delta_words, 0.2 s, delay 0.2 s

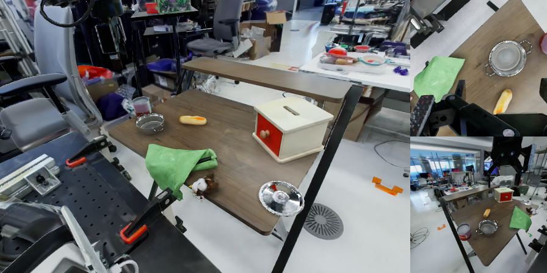R -237 163 579, -1 100 -1, -15 1 99, 88. Camera 408, -4 59 81, 100 6 0

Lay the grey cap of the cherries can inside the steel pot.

R left 11 down 41 away 58 cw 7
